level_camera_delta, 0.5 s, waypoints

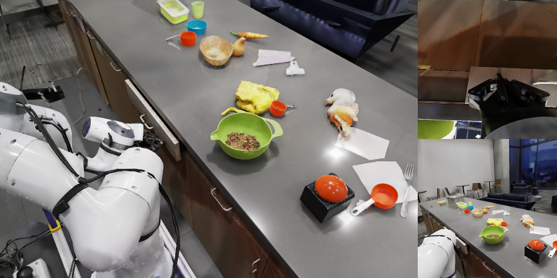R -193 899 831, 62 67 40, -55 1 83, 0. Camera 787, 0 72 69, 100 0 0

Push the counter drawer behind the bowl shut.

R522498532505499496500
